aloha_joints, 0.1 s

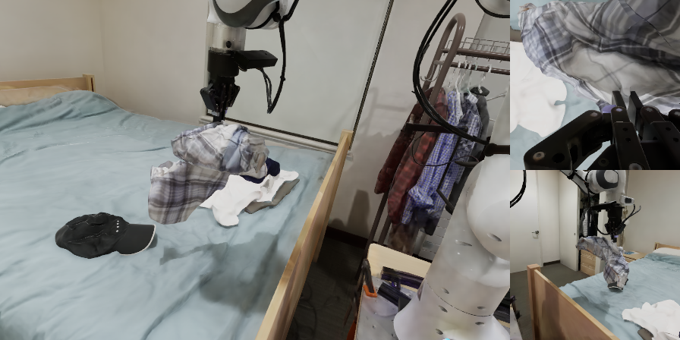R joints -9 3 2 -108 -3 114 0, 585 -79 506, 5 -4 -100, 8 100 -4, 10. Camera 219 529 695, 35 -84 -41, -90 -43 11
[-0.157, 0.057, 0.037, -1.877, -0.044, 1.985, -0.006, 0.11]

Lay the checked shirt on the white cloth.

[-0.184, 0.113, 0.018, -1.783, -0.050, 1.950, -0.130, 0.00]
